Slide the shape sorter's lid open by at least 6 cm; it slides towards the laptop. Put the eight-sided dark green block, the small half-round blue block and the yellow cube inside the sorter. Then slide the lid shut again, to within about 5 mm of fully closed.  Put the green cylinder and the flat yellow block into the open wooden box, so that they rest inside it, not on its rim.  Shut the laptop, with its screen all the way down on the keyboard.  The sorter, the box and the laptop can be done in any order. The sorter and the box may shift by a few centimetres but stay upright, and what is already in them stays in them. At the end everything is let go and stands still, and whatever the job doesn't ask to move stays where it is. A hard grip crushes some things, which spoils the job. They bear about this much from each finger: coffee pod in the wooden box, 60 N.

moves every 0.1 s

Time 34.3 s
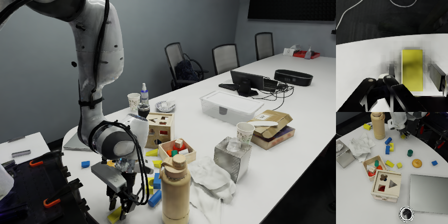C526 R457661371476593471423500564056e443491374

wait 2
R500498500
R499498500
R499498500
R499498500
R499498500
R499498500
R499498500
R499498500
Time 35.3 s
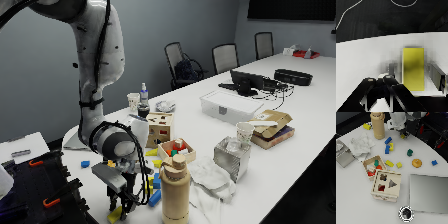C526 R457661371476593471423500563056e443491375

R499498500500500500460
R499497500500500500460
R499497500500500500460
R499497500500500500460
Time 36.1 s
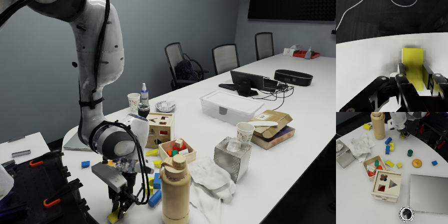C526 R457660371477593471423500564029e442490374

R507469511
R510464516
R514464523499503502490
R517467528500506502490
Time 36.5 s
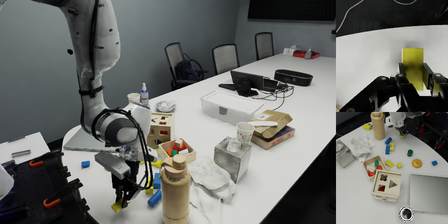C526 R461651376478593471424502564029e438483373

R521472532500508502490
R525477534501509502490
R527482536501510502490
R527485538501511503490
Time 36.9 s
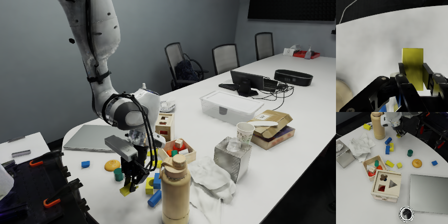C526 R468643386476594474429502570029e435479373

R528488539500512503490
R528489540500512503490
R529492541500513502490
R529495542501513502490
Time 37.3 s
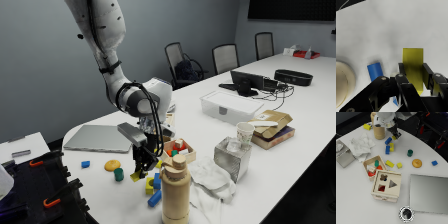C526 R476637397474594477437502578029e435480374

R528498543501513503490
R528500544500513503490
R528501545500513503490
R528501547500513503490
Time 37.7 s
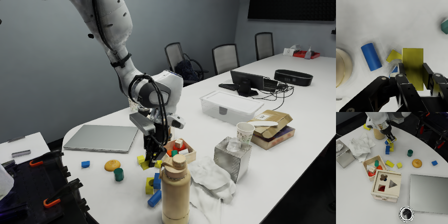C526 R484634407473594481447502585029e436482376

R528501547500513503490
R528502547500513503490
R529503547501513503490
R529504548501513504490
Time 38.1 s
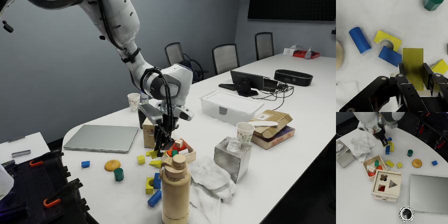C526 R491631419471595485458502591029e438487379

R529505548501512504490
R529507548501512504490
R529511548501511503490
R529514549501511503490
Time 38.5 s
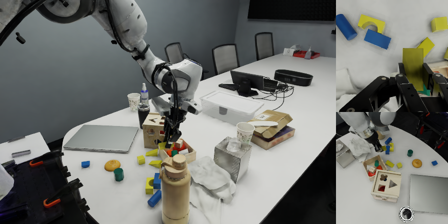C526 R500629431470595489468501595029e440494383

R527520546500510503490
R525525542500509504490
R518525532500506504490
R513529524501504504490
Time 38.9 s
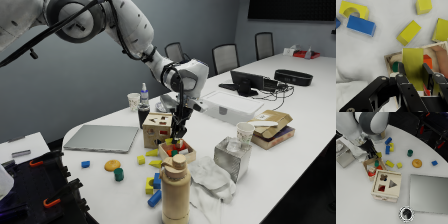C526 R506632440469595491475501597029e443504387

R509531518501503503490
R505526514501502503490
R502526511500502503490
R500524509500501503490
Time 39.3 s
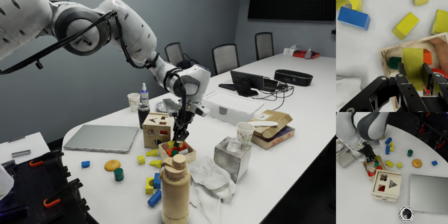C526 R508637443469595492476501597029e445511389

R499523508500501503490
R499522506500501503490
R499521505500501503490
R499520505500501503490
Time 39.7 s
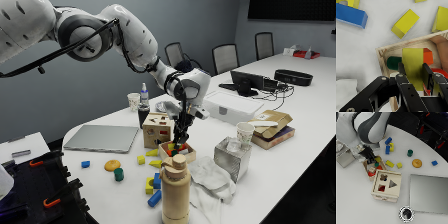C526 R508640443469595492476501597029e445514390

R498520505
R498519504
R498517504
R498514504
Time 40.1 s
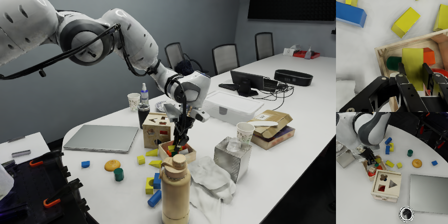C526 R508643443469595492477501597029e446516390

R498512504
R498510504
R497510504
R497510504
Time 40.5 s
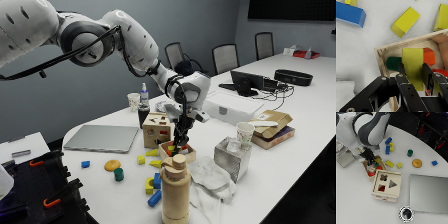C526 R508644444468594492477501597029e446517390

R498509504
R500506504
R502502502
R502500501
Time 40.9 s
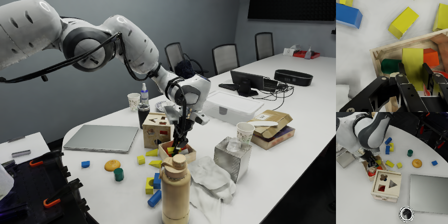C526 R507646445467594492477501597029e446520391

R502498500
R500498499
hold
R499499499
R499499499
R499499499
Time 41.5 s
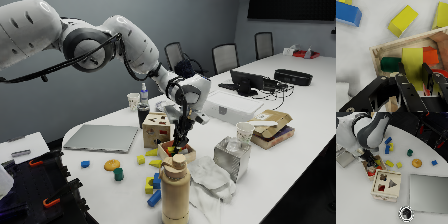C526 R508646445467594492477501597029e446521391

R499499499
R499499499
R499499499
R499499499500500500514
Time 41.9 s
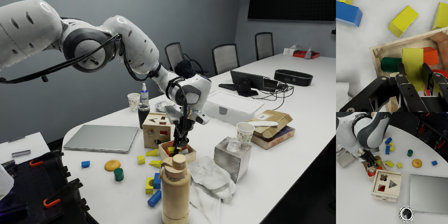C526 R508646445467594492477500597029e446521391

R499499499500500500508
R499499499500500500508
R499499499
R499486499
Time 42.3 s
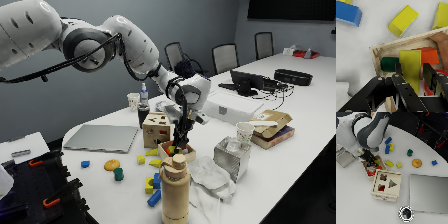C526 R508646445467594492477500597037e446520391

R498473499
R497455504
R495442508
R491442516500501499500
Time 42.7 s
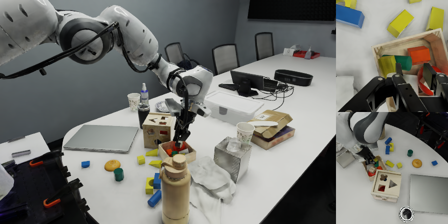C526 R509635446467594492477500597037e444514391

R487448522500503498500
R484461530500507495500
R482471534500510493500
R482481539500513490500
